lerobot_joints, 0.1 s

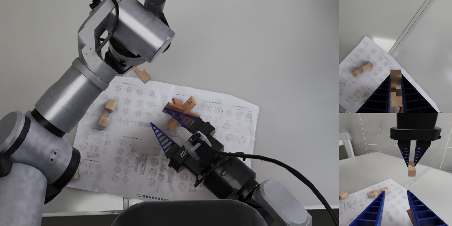R joints 6 -27 36 -104 44 -11 -36, 337 5 124, 69 71 -10, 72 -70 0, 42. L joints -67 14 -34 -60 35 99 10, 467 64 121, 13 11 -99, 61 -79 -1, 19. Camera 143 -8 1129, 20 -1 -98, -3 -100 0
{"right_j1.pos": 6.2, "right_j2.pos": -26.8, "right_j3.pos": 35.7, "right_j4.pos": -103.8, "right_j5.pos": 43.7, "right_j6.pos": -11.2, "right_j7.pos": -36.4, "right_grip.pos": 41, "left_j1.pos": -67.3, "left_j2.pos": 13.5, "left_j3.pos": -33.7, "left_j4.pos": -60.4, "left_j5.pos": 34.8, "left_j6.pos": 99.1, "left_j7.pos": 10.5, "left_grip.pos": 18}

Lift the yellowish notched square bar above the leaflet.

{"right_j1.pos": 6.1, "right_j2.pos": -26.8, "right_j3.pos": 35.8, "right_j4.pos": -103.8, "right_j5.pos": 43.7, "right_j6.pos": -11.2, "right_j7.pos": -36.4, "right_grip.pos": 41, "left_j1.pos": -58.1, "left_j2.pos": 18.3, "left_j3.pos": -36.6, "left_j4.pos": -84.0, "left_j5.pos": 36.6, "left_j6.pos": 108.9, "left_j7.pos": -6.7, "left_grip.pos": 0}
